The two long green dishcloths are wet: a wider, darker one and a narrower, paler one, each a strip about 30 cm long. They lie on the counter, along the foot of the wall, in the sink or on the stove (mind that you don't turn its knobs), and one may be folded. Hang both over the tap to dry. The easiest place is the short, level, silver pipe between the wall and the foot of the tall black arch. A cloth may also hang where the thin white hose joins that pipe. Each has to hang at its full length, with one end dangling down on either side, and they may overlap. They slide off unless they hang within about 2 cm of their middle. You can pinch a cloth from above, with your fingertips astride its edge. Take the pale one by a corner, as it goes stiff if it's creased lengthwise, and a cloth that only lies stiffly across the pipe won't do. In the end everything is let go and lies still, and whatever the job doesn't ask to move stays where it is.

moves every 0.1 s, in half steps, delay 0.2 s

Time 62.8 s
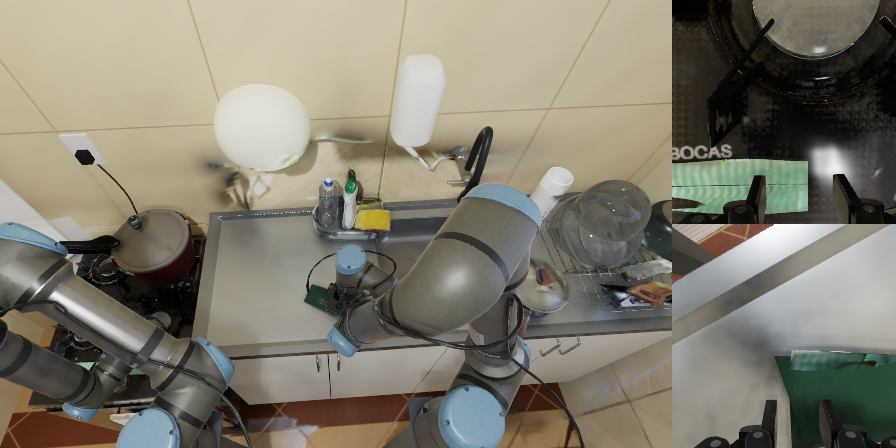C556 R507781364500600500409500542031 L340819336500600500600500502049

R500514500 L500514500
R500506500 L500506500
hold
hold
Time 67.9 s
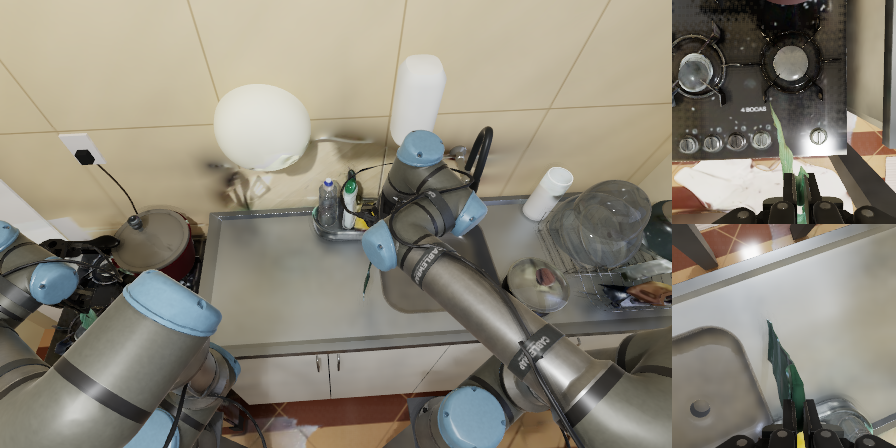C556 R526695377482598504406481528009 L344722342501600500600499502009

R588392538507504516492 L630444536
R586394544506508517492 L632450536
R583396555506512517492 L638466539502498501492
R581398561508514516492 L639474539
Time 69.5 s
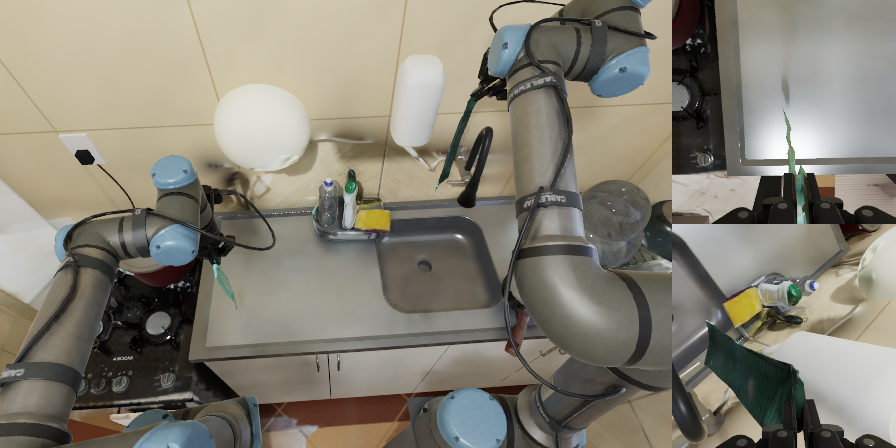C556 R577634429455584529429446545009 L423707365500600500600500505009

R515498558
R512498550
R508500533
R505500524
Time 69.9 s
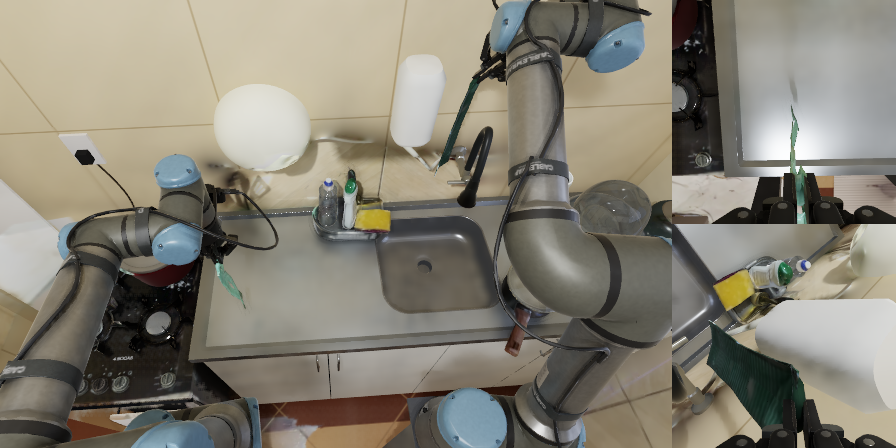C556 R580632442454584529430446546009 L425707365500600500600500505009

R503500510
R502500505
hold
hold
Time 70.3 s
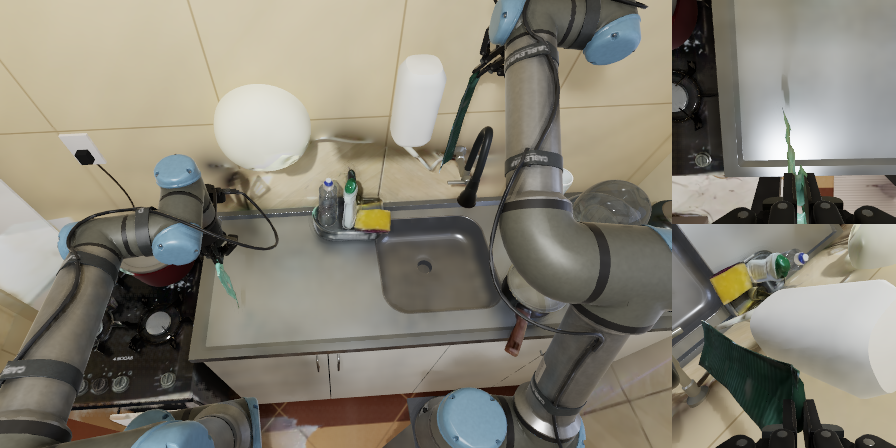C556 R581632446454584529430446546009 L425707365500600500600500505009

hold
hold
hold
hold
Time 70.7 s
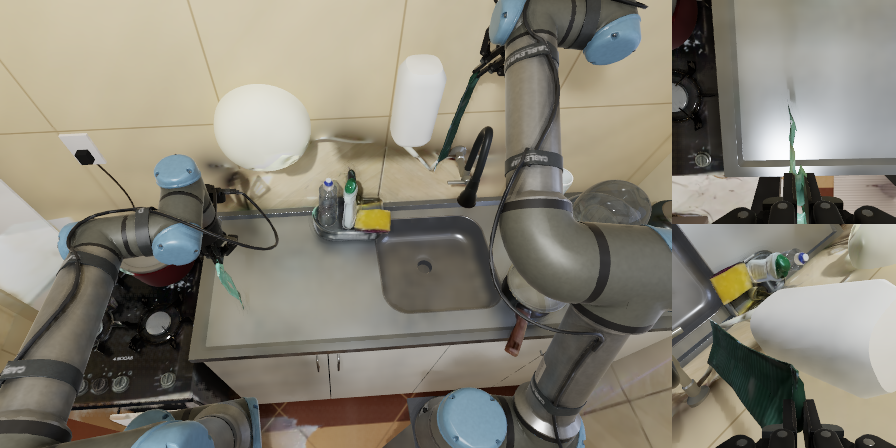C556 R581632446454584529430446546009 L425707365500600500600500505009

hold
hold
hold
hold
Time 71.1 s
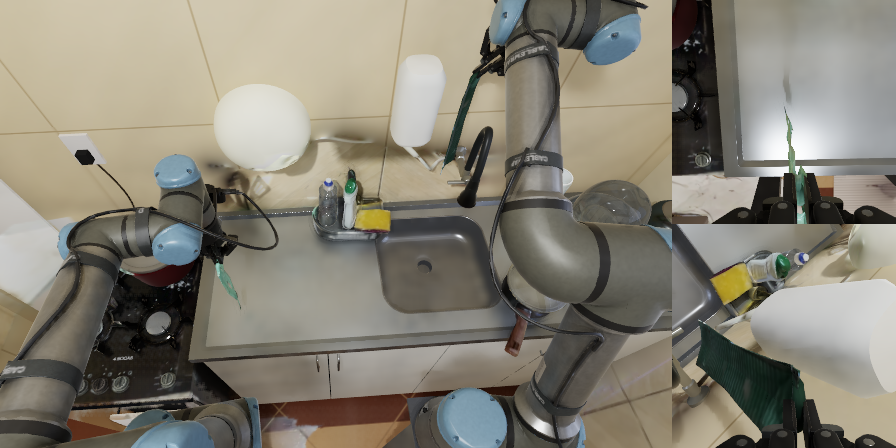C556 R581632446454584529430446546009 L425707365500600500600500505009

hold
hold
hold
hold
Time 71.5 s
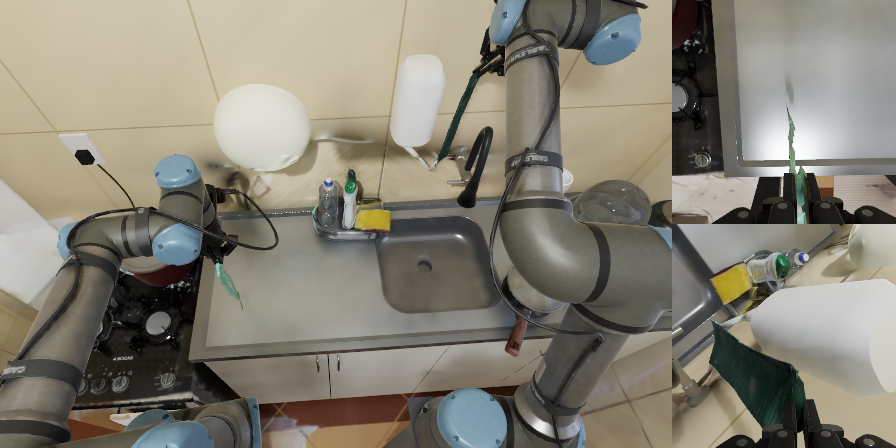C556 R581632446454584529430446546009 L425707365500600500600500505009

hold
hold
hold
hold
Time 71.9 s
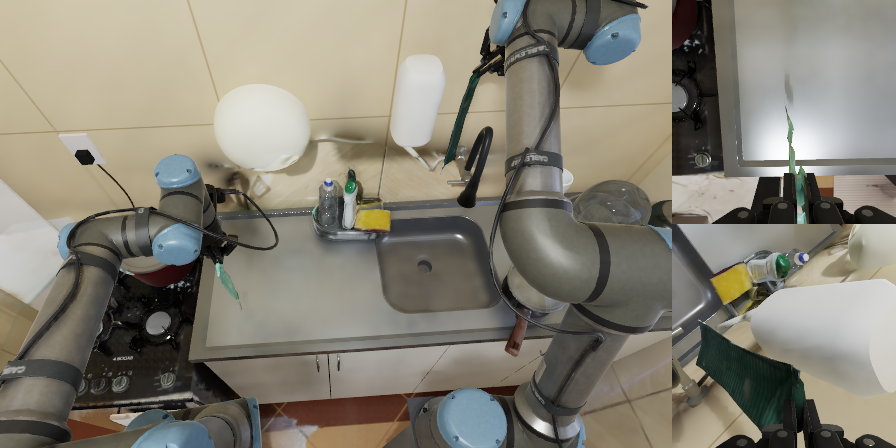C556 R581632446454584529430446546009 L425707365500600500600500505009

hold
hold
hold
hold
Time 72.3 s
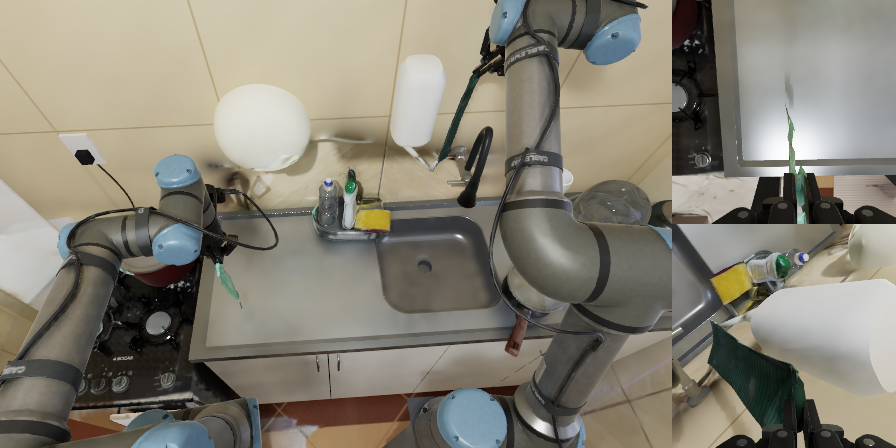C556 R581632446454584529430446546009 L425707365500600500600500505009

hold
hold
hold
hold
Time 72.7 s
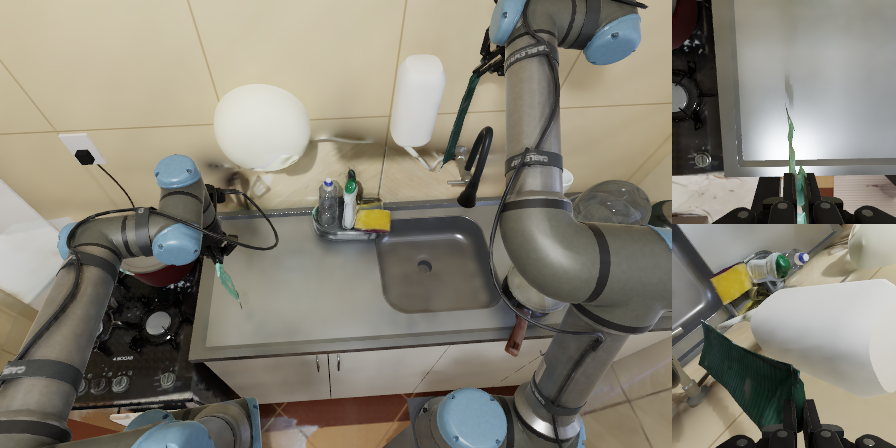C556 R581632446454584529430446546009 L425707365500600500600500505009

hold
hold
hold
hold
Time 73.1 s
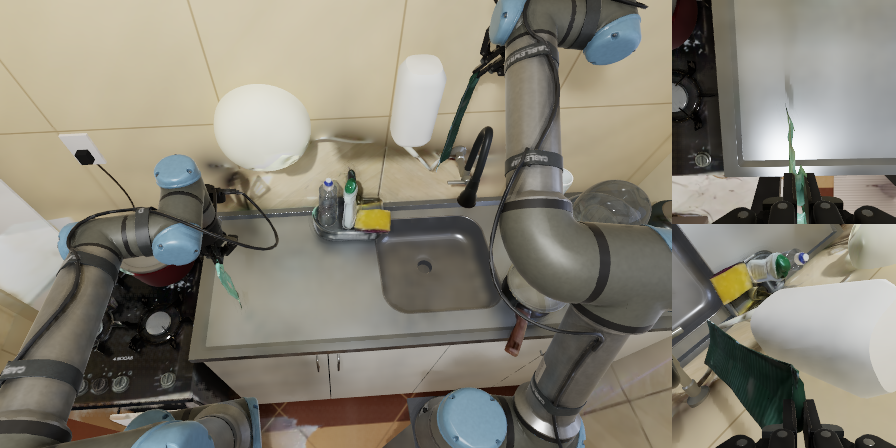C556 R581632446454584529430446546009 L425707365500600500600500505009

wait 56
R501512498 L506506500
R503524499 L511514500
R509552504500496500492 L527534502
R514568508502494501492 L538550502
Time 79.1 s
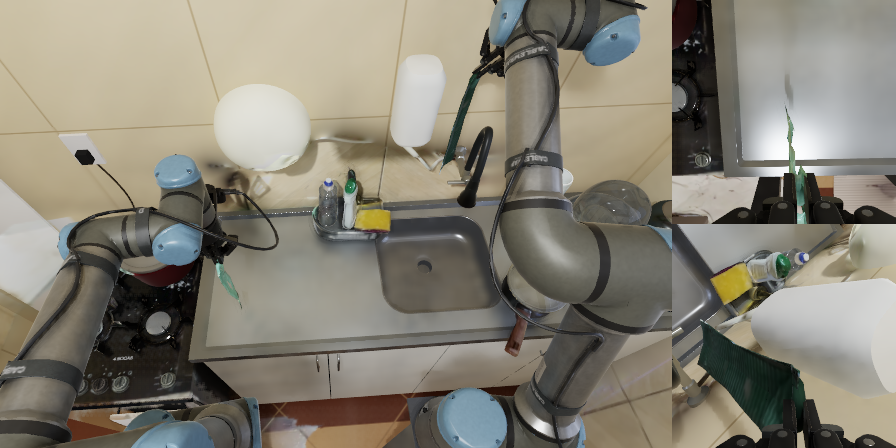C556 R581634447454584529430446546008 L425707365500600500600500505009

R521584517502478501492 L555568503
R524586525500466500492 L563576504
R531582536500450500492 L574580504
R531580541500444500492 L578578504
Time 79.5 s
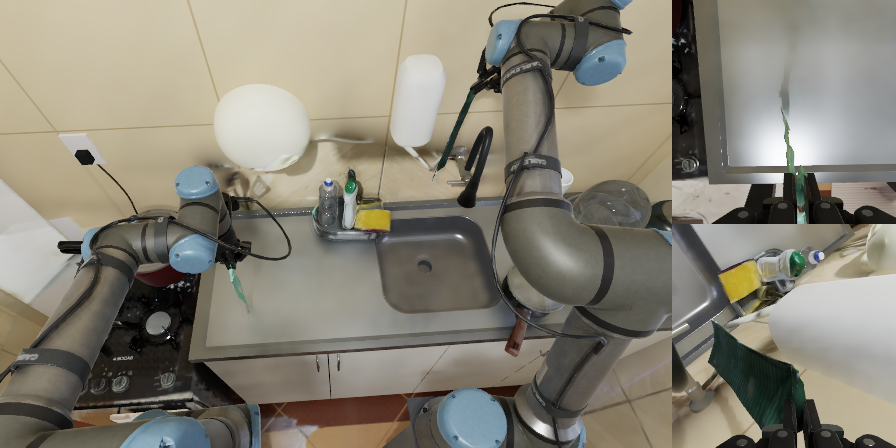C556 R584646449452584526426445540009 L432716366500600500600500505009

R530580538500452500492 L583576503
R527582530500464500492 L583574503
R526582517500482500492 L583574503
R528578511500492500492 L583574503
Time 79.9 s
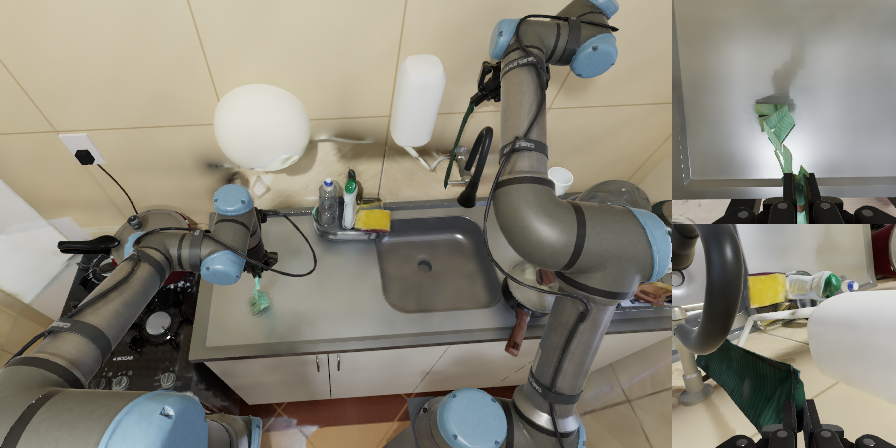C556 R589661455447584510417446515009 L447730367500600500600500505009

R547566506 L583574503
R567550506 L583574503
R594540504 L582574505
R606532504 L584574506
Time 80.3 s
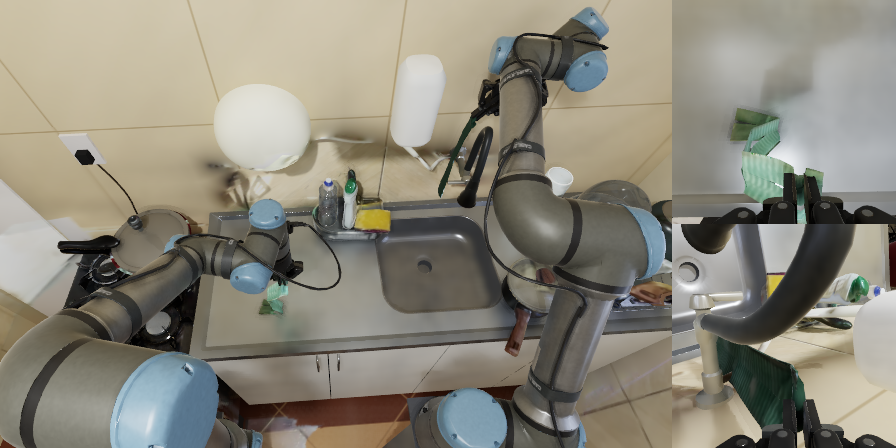C556 R596675457446584506417446511009 L462744367500600500600500505009

R610540506 L584572506
R605552506 L585572504
R593570505501498503492 L584572506
R587580505 L585574504
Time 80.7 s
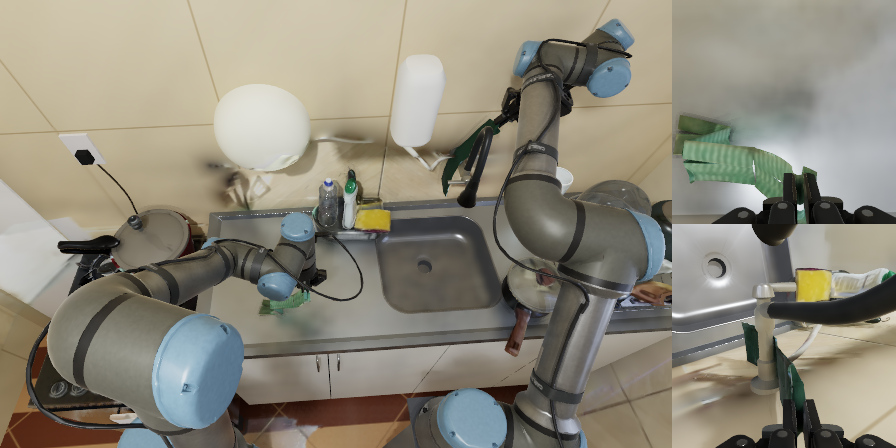C556 R615682458446584507417446511008 L477757368500600500600500505009

R568594504501498507492 L582572505
R559600503501500509492 L583570503
R540610501501498513492 L578562506
R530614501501498513492 L574558504
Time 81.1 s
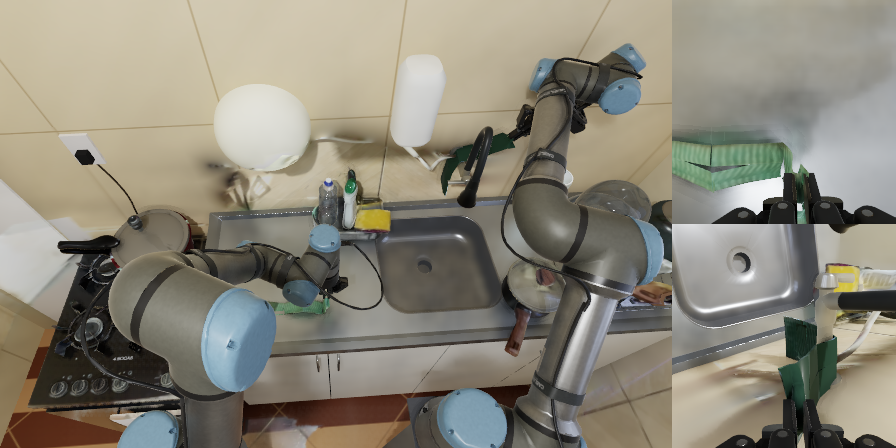C556 R630697459444583507418444509008 L492770369500600500600500505009

R506618500501496513492 L568548504
R496618500501498513492 L566540503
R473616498501498513492 L555530503
R462612498501498513492 L544524503
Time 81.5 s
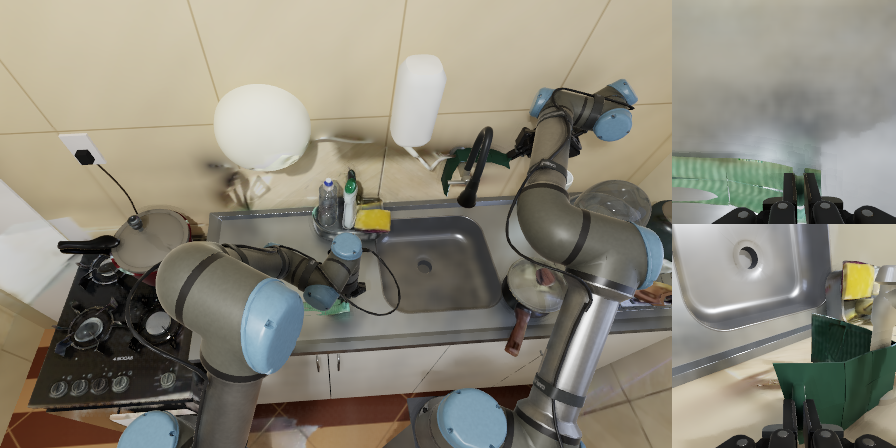C556 R634717459437578506423437508008 L505780369500600500600500505009

R446600495500498511492 L530516501
R440584499501498507492 L522512500
R450562497 L511508500
R466532499 L506504500
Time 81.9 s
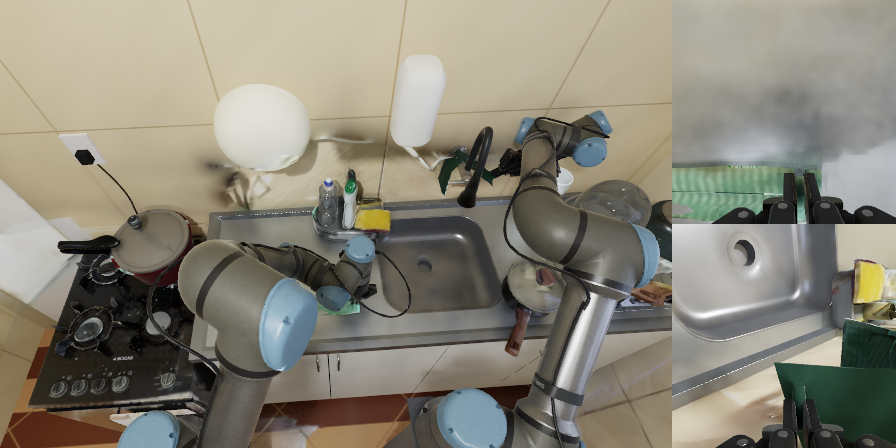C556 R627737459431573506428431507008 L512784370500600500600500505009

R483510500
R491502501
R497496501
R499494502
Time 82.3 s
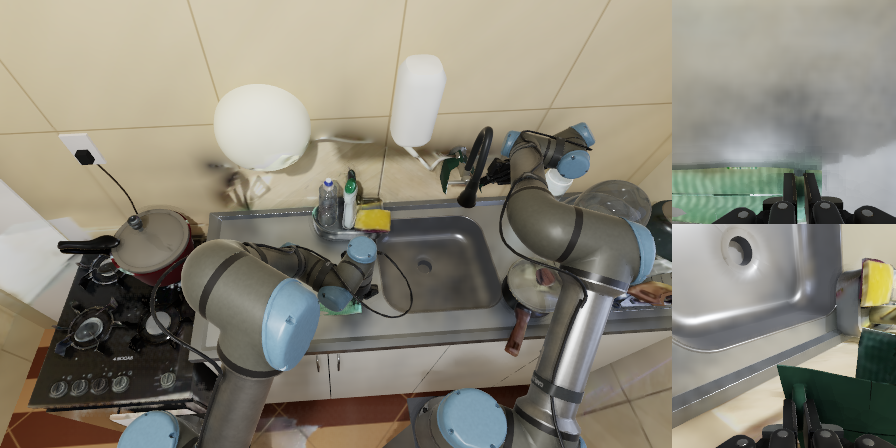C556 R621744458431572506428431506008 L513784370500600500600500505009

R499494502
R499494502
hold
hold
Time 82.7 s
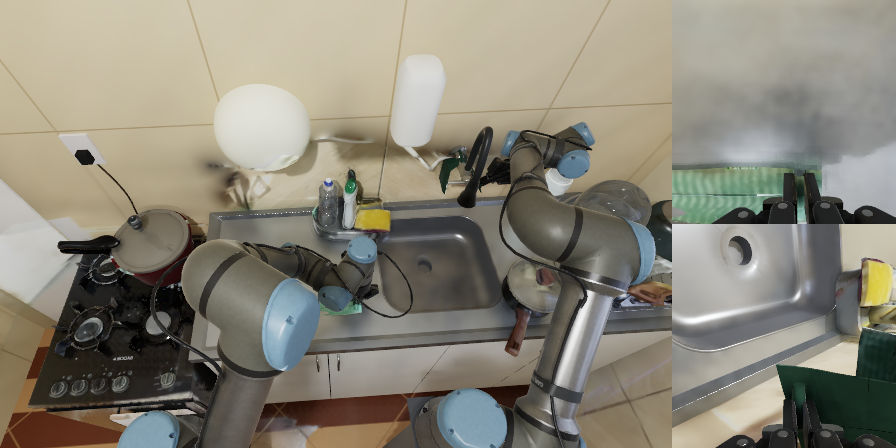C556 R621744459431572506428431506008 L513784370500600500600500505009

hold
hold
hold
hold
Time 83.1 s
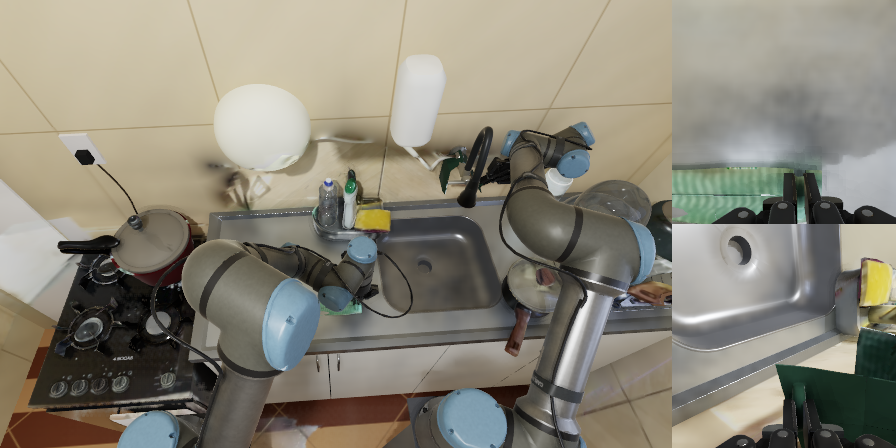C556 R621743459431572506428431506008 L513784370500600500600500505009

R500500500500500500532 L500500500500500500532
R500500500500500500532 L500500500500500500532
R500500500500500500532 L500500500500500500532
R500500500500500500522 L500500500500500500522
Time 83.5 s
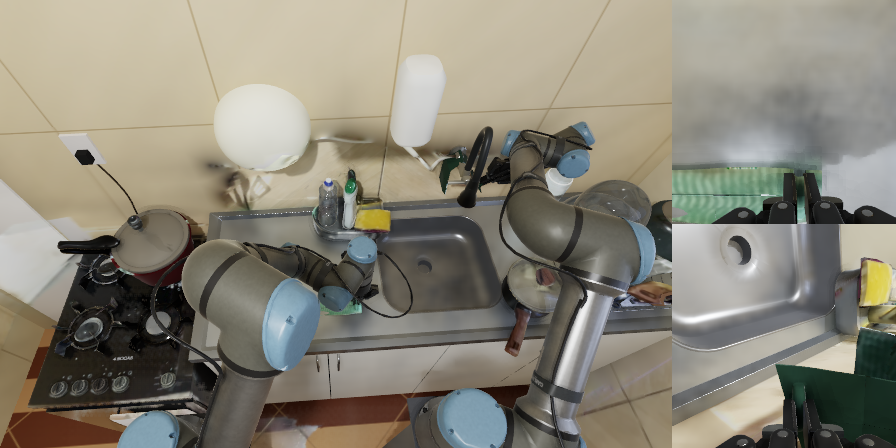C556 R621743459431572506428431506013 L513784370500600500600500505014

R500500500500500500509 L500500500500500500509
hold
hold
hold
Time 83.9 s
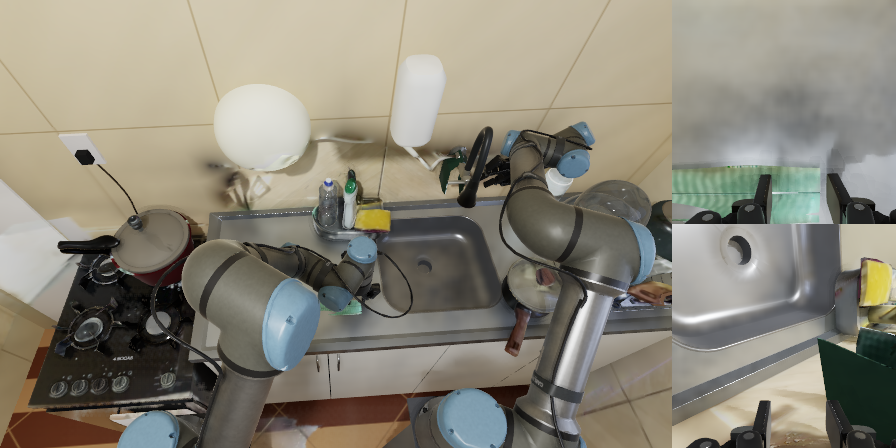C556 R621743459431572506428431506040 L513784370500600500600500505041

hold
hold
hold
hold
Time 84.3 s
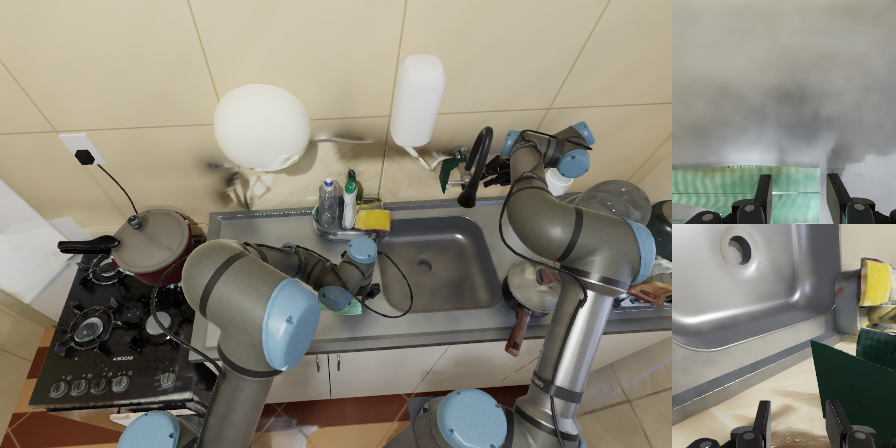C556 R621743459431572506428431506040 L513784370500600500600500505041

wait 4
R511492494 L497488501
R524484488 L496474500
R544464466502500496500 L491438501
R554454446501502492500 L487412501
R545448410503502482500 L467394497
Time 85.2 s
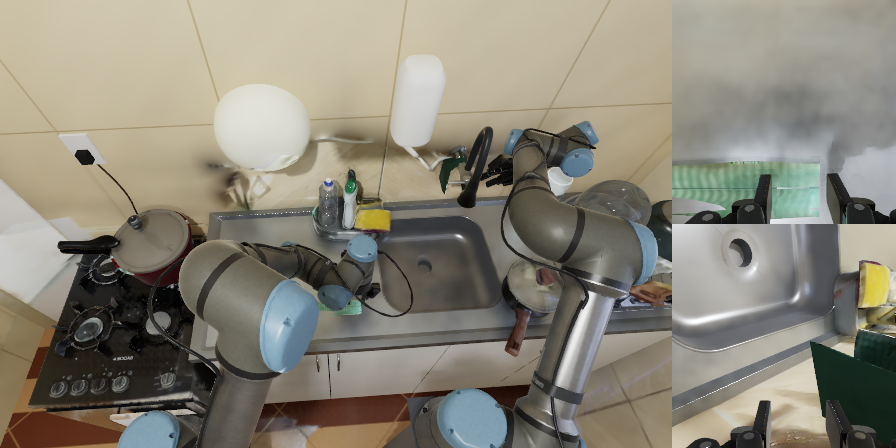C556 R624741457431572506428431506040 L513782370500600500600500505041

R528456388502504475500 L450392495
R509460367505504467500 L419400491504500500507
R504462363505506465500 L402408490506500500507
R498464357506506464500 L382418487508500501513
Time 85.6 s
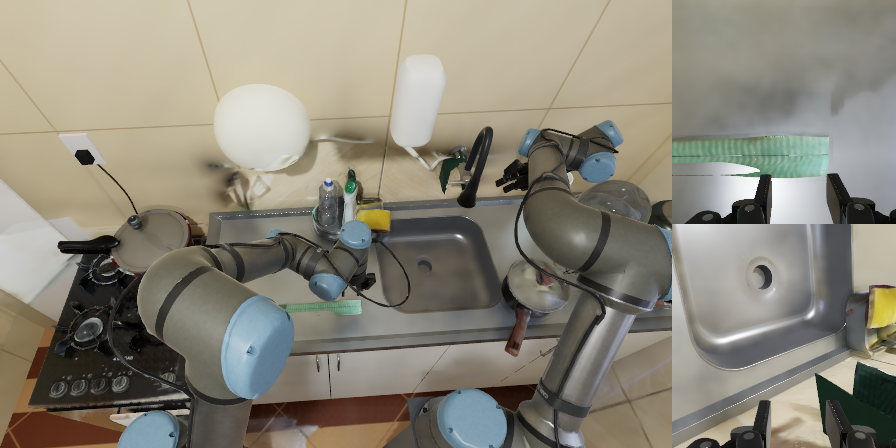C556 R630732441440580508421440506040 L507764369500600500600500505041

R497462358504506463500 L380418486506500500507
R489466362504504463500 L377420484506500500512
R485468367504502463500 L379418485506500500506
R456482385505498467505 L379418485506500500511
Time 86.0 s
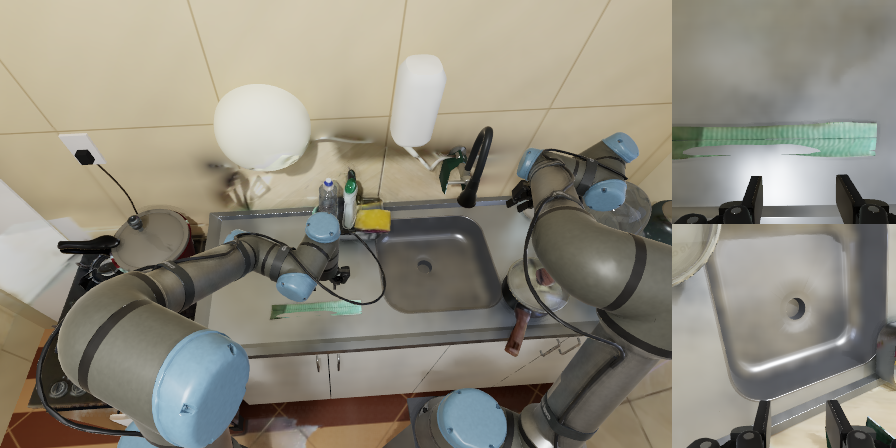C556 R630725416460591513409459507040 L486748367500600504600500505053

R432492401503494471505 L379420485506500500506
R397508424502488475511 L379420485506500500511
R383516433499484476507 L379420485508500501506
R369526445498484480510 L378420483508500501511
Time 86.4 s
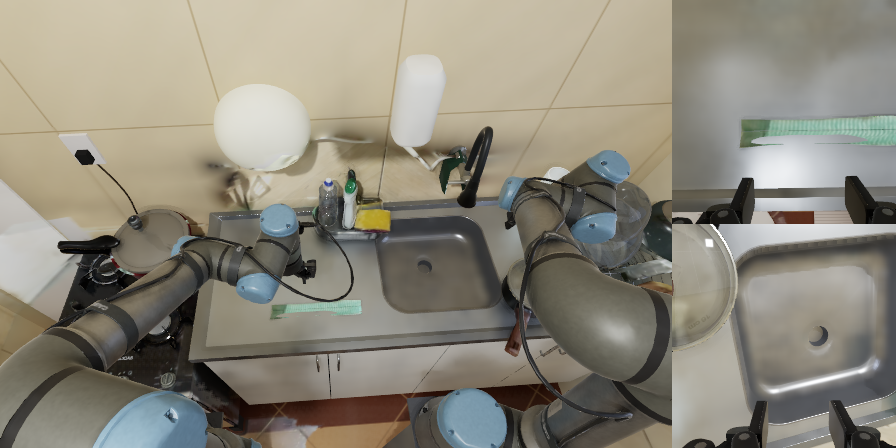C556 R621722395479597515402478504045 L464734364499600508600500505065

R370532449496488483500 L378422483508500501506
R370542460496494490505 L378422483506500500511
R370550464495496491500 L379420483506500500506
R368556468494498493500 L388426484506500500510
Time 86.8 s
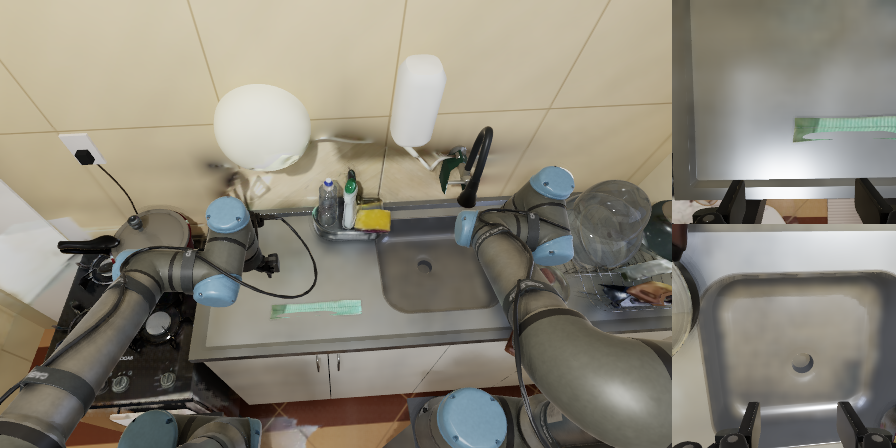C556 R598726385490599513401491496055 L442719361499599513600501505076

R368556468491500494500 L395428487506500500505
R369556471491502494500 L423448492504500500507
R369556471491500494500 L447462493
R368558470493500495500 L477484497
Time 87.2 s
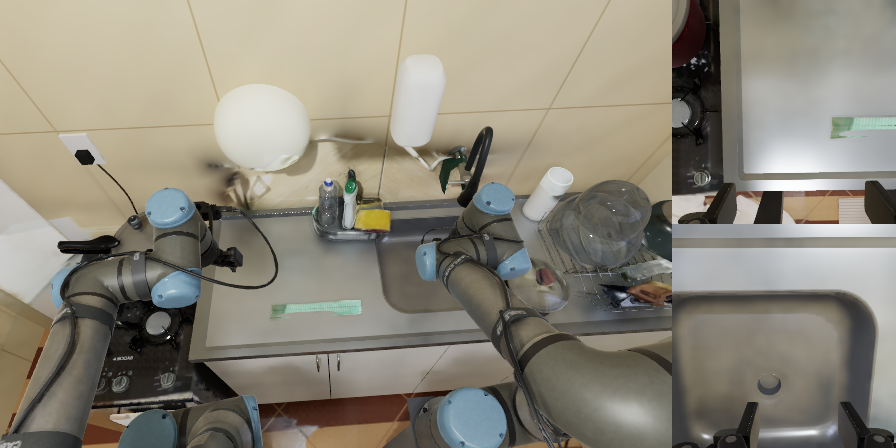C556 R573735380494599509400494495056 L422706358499599516600500505086

R368560470493500495500 L490492498
R370560469493502495500
R372560470491500494500
R378568470493500495500
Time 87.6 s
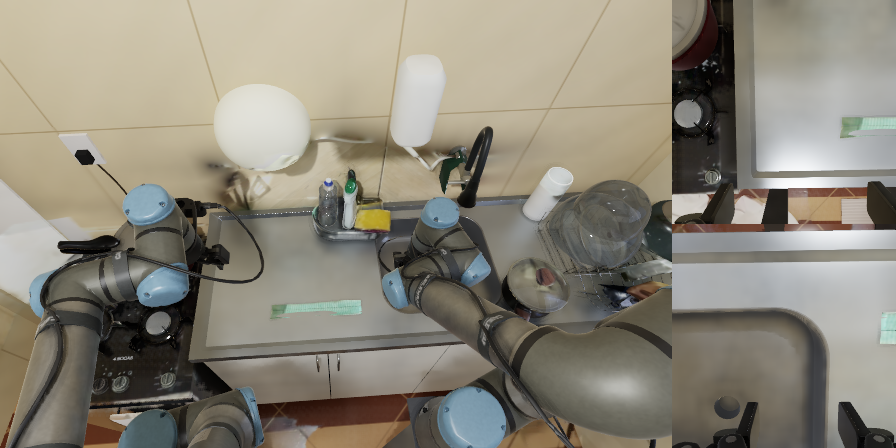C556 R549745374497600505400497496056 L418703358499599517600500505088

R382576471493500495500
R398584474
R412588477
R442570483
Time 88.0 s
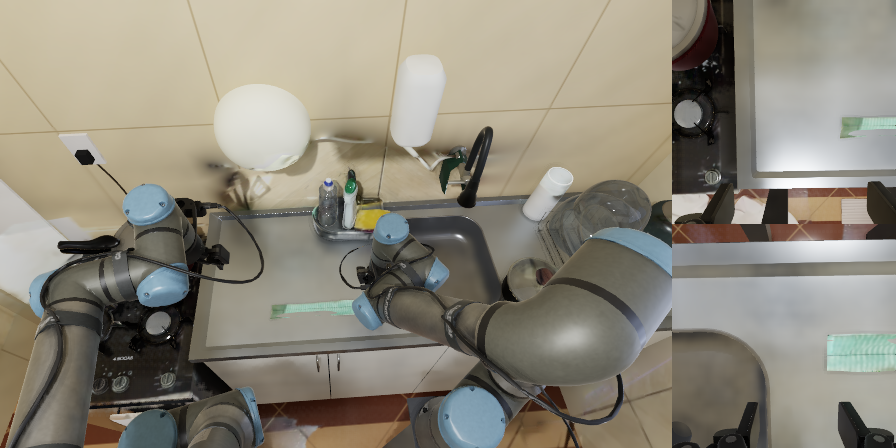C556 R526757369499600501400499496056 L418703358499599517600500505088

R462552487
R488524493
R495514496
R503504499
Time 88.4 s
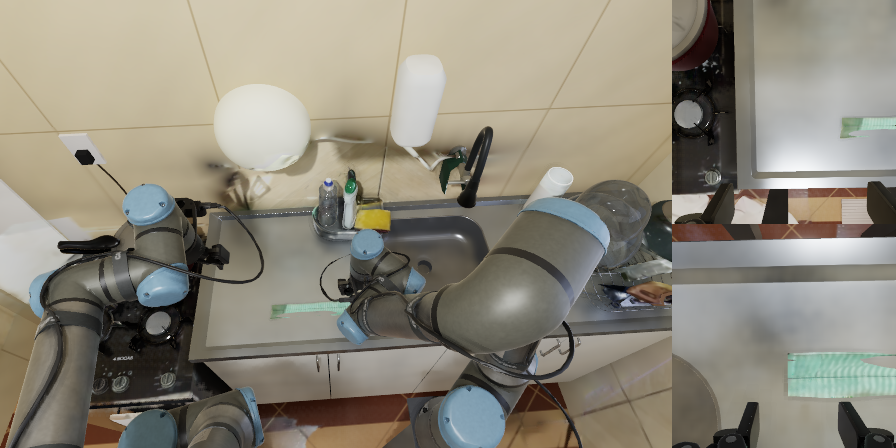C556 R516768367500600500400500496056 L418703358499599517600500505088

R503504499
R503504499
R503502499
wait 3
R502518496
R501534492
R500560485500500500491
R499574482500498500491
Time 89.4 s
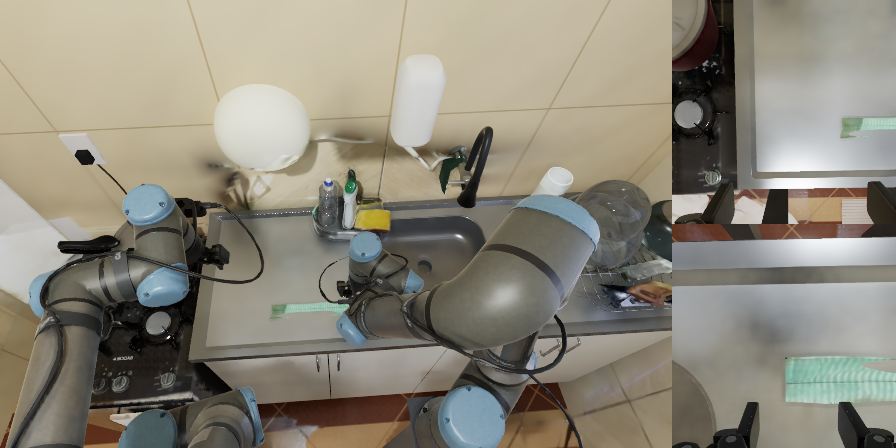C556 R516771366500600500400500496056 L418703358499599517600500505088

R499568487500498500490
R500548494
R499524497
R499516497
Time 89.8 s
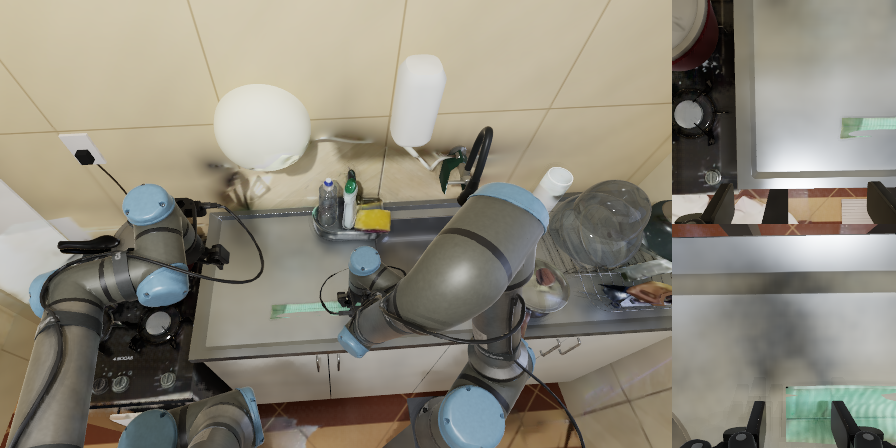C556 R516782364500600500400500495047 L418703358499599517600500505088

R498508499
R500504500
hold
hold
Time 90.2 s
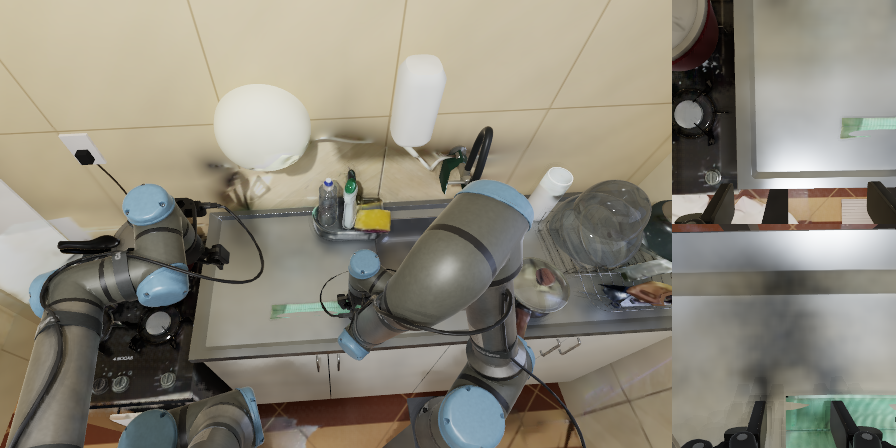C556 R516785363500600500400500495046 L418703358499599517600500505088

R500500500500500500460
R500500500500500500460
R500500500500500500460
R500500500500500500470
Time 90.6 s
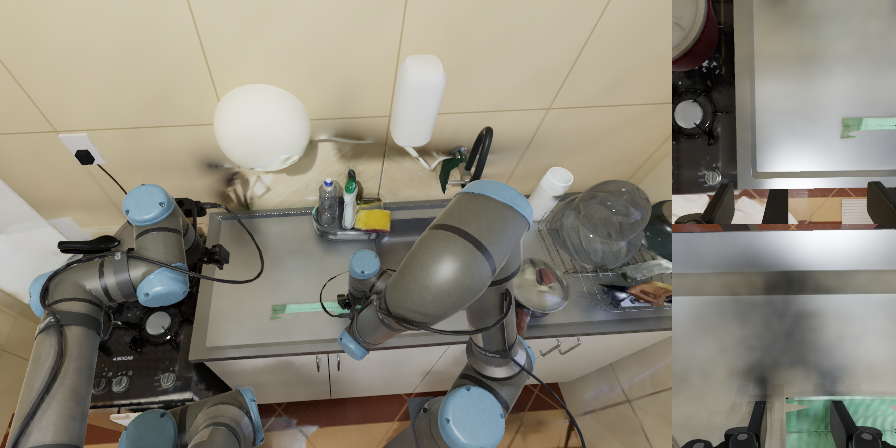C556 R516785363500600500400500495038 L418703358499599517600500505088

R500500500500500500486
R500500500500500500492
R500500500500500500492
R500500500500500500492
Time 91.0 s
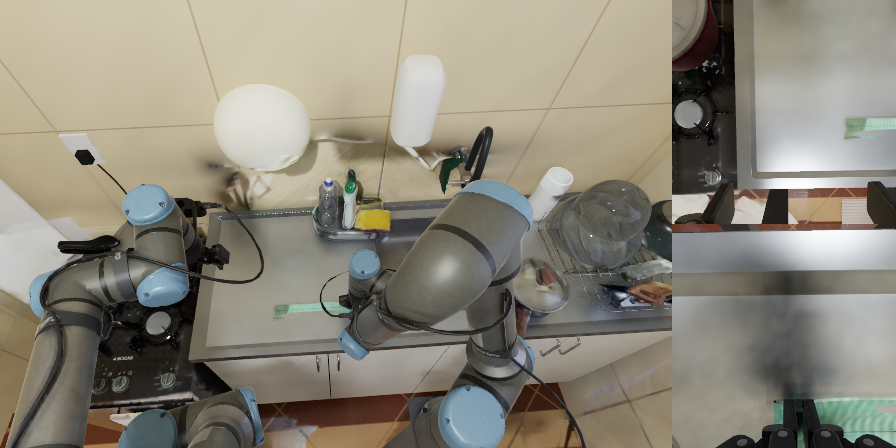C556 R516785363500600500400500495008 L418703358499599517600500505088

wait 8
R496494500
R493486501
R484470502
R480458502
R469440502
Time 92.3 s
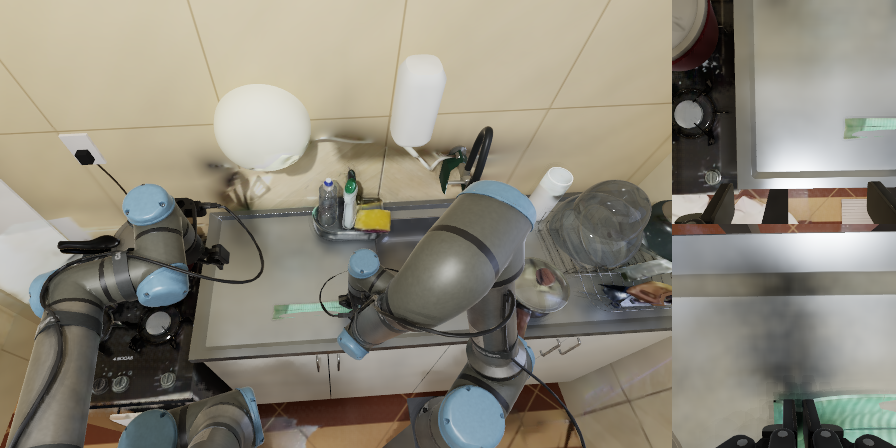C556 R515784363500600500400500495008 L418703358499599517600500505088

R464428503
R455408505
R450398506
R452382506
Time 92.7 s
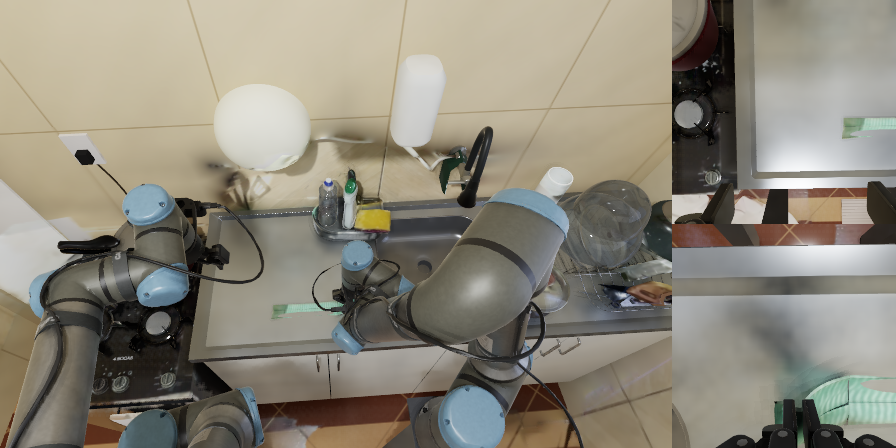C556 R510773364500600500400500495008 L418703358499599517600500505088

R458374507501502503492
R477368510500504504492
R488368513500506506492
R512372513501506507493
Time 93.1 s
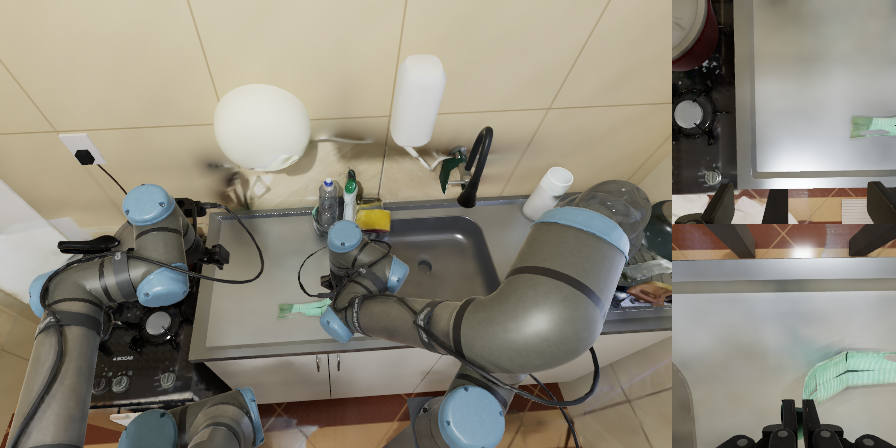C556 R502752365500600500400500496008 L418703358499599517600500505088

R524374514501508509493
R547378517502510512493
R557378519502512512493
R578380521501512513493
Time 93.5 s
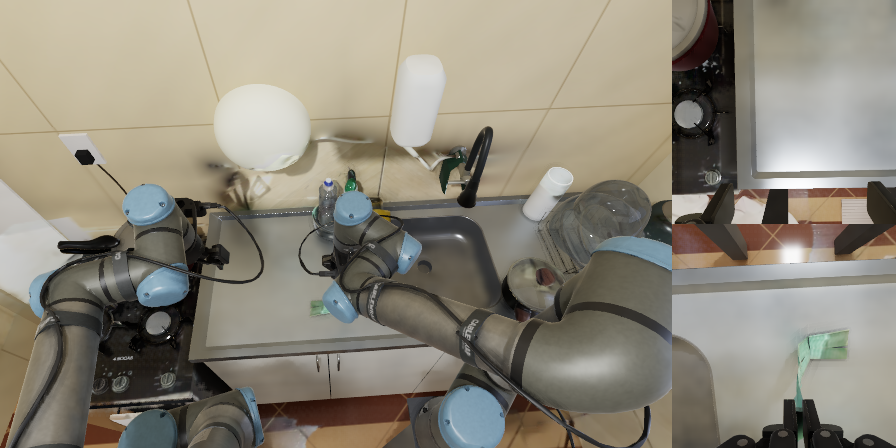C556 R505729367495600500400495500008 L418703358499599517600500505088

R588382523501512513493
R596382524500512515493
R596384524503514514493
R594384530502512516493
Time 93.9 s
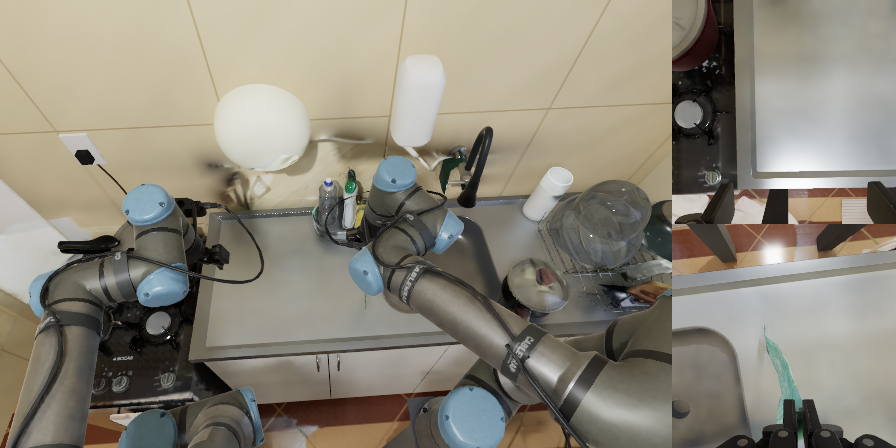C556 R519708371487599501401487508008 L418703358499599517600500505088

R594388534503512514493
R590388543502510516493
R589390547502508516493
R587392557502506516493
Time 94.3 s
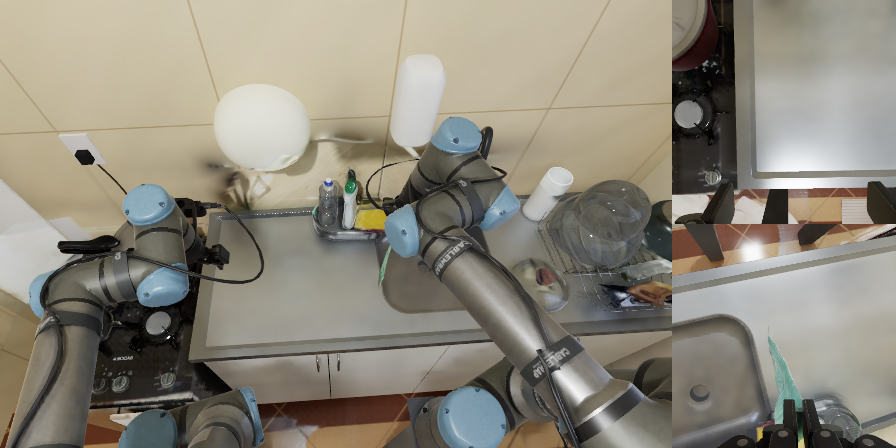C556 R537687376478598504404478515008 L418703358499599517600500505088

R585396563502504516493
R581398572502504516493
R579400576502502516493
R576408585503502514493
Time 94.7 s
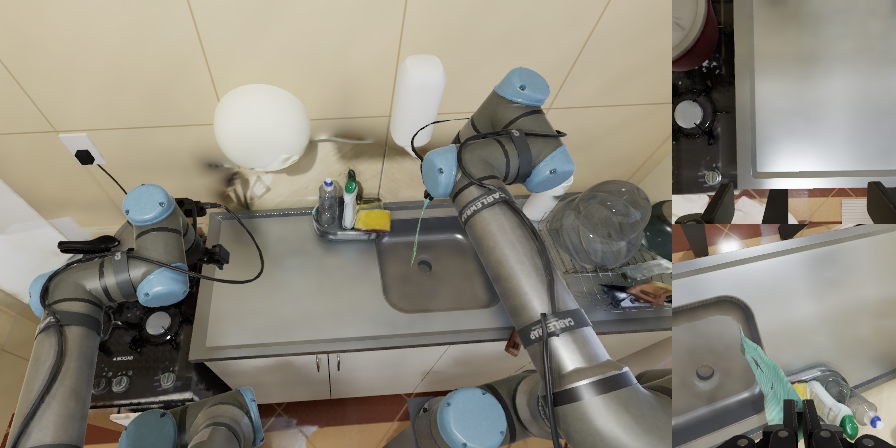C556 R552667387469595506407468519008 L418703358499599517600500505088

R573416592503500514493
R565428600504500512493
R560434602502500512493
R552446605501500509493
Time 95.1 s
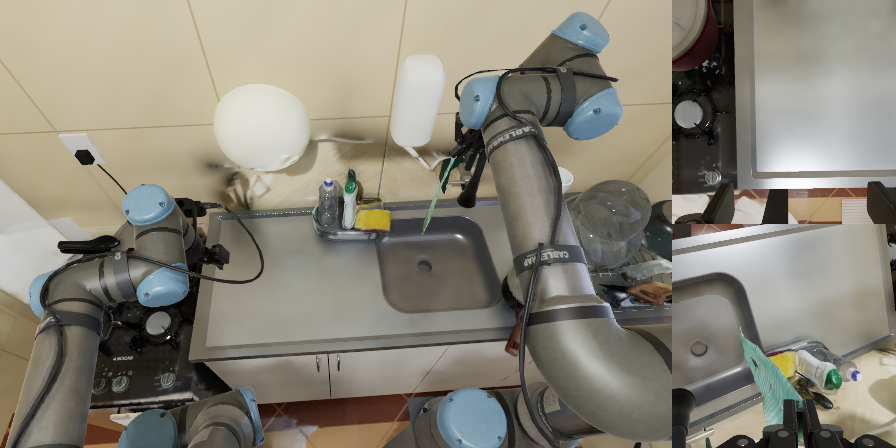C556 R566651403460591508411459519008 L418703358499599517600500505088

R549454608501500507493
R540468603
R536476597500500504493
R524486585
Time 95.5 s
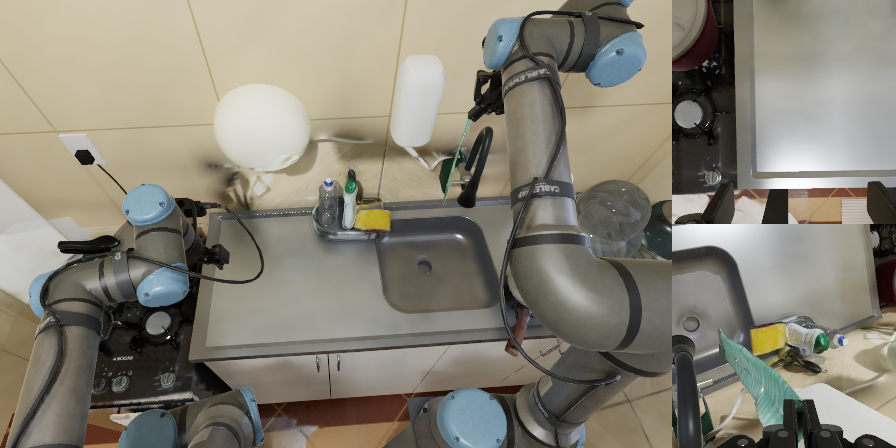C556 R576641422455589509413454518008 L418703358499599517600500505088

R520492579
R511498563
R511498552
R508500533
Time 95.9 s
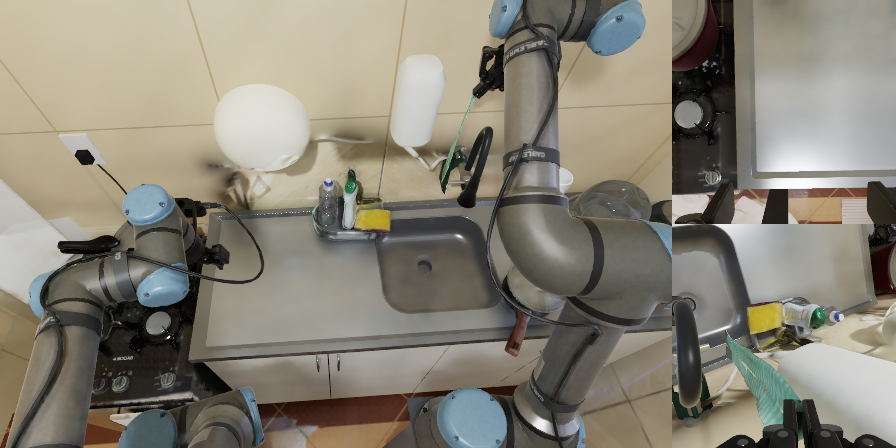C556 R580639437454588509414453518008 L418703358499599517600500505088

R505500524
R502500512
R500500506
hold
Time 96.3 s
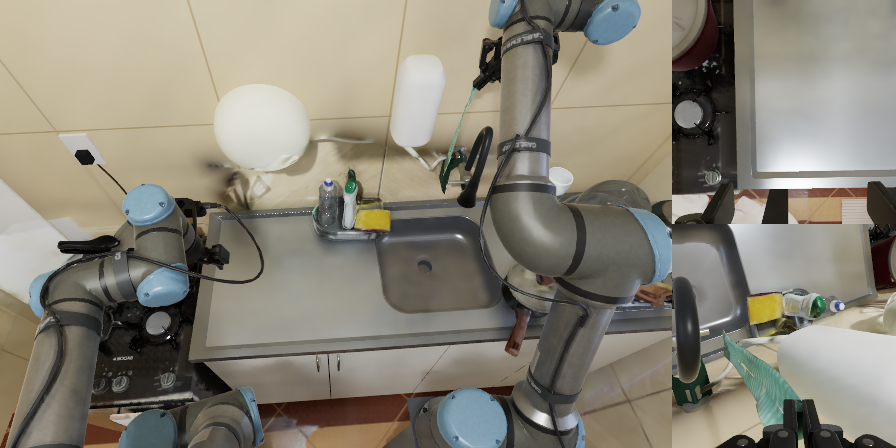C556 R582638443454588509414453518008 L418703358499599517600500505088

hold
hold
hold
hold
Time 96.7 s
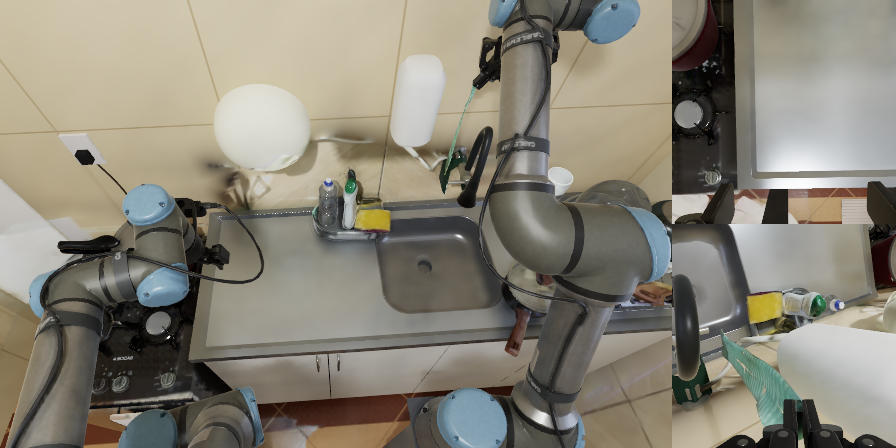C556 R582638444454588509414453518008 L418703358499599517600500505088

hold
hold
hold
hold
